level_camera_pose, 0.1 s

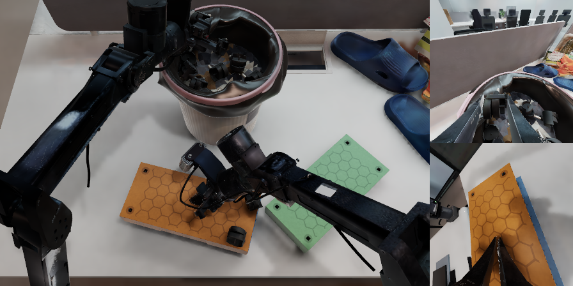R -54 756 251, -69 72 -5, 46 50 74, 0. L -39 548 561, 47 36 81, 86 2 -51, 35. Camera 855, -2 89 45, 100 2 0
R486689313431572495546550574000 L490637390547536581586502449035

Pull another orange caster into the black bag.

R491695311436577494550548572000 L491636391548534581586501449070
